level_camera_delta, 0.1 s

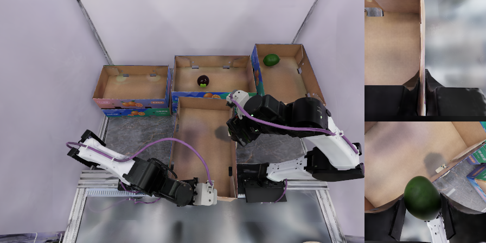R 172 585 285, -44 78 44, 70 -2 72, 59. L 23 698 88, 73 69 -5, -10 4 -99, 4. Camera 955, -4 87 49, 100 5 0

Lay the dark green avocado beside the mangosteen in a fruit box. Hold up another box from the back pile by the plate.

R477510501499500503494 L522512496500514499497
